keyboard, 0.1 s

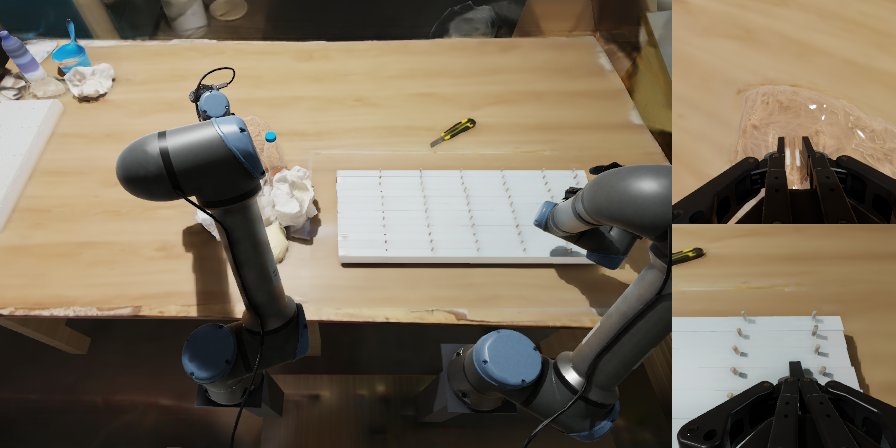R 706 987 709, 1 70 71, 100 0 -1, 0. L -403 945 936, -29 80 53, 88 0 48, 20. Camera 1043, -1 86 52, 100 1 0

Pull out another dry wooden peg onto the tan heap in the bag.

L> d24 r19 w2 k1 e1 l1
